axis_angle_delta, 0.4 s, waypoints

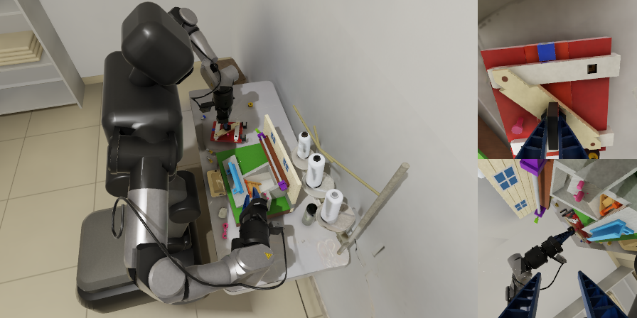R 266 -209 222, 23 93 -29, -53 -13 -84, 39. L 273 258 75, -1 -1 -100, 38 92 -1, 10. Camera 115 -677 1085, 14 58 -80, 97 -23 0

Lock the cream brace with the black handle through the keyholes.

right position: 0.0 0.0 0.0; rotation: -0.95 0.29 -0.07 0.1; gripper: 3.9
left position: 0.0 2.4 0.7; rotation: 0.00 0.01 -1.00 27.0; gripper: 0.0
